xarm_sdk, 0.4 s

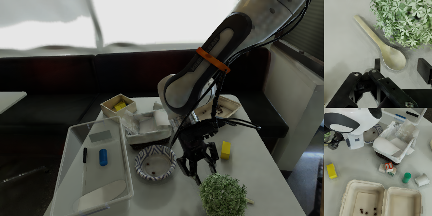R 411 160 33, -61 24 -75, 36 93 0, 57. Camera 291 481 544, 54 -61 -57, -78 -63 -7
arm.set_servo_cartesian([410.7, 159.9, 33.2, 179.7, -41.4, 158.8])
arm.set_gripper_position(572)

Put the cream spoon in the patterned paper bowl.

arm.set_servo_cartesian([401.7, 164.5, 15.5, 180.0, -40.0, 158.5])
arm.set_gripper_position(568)
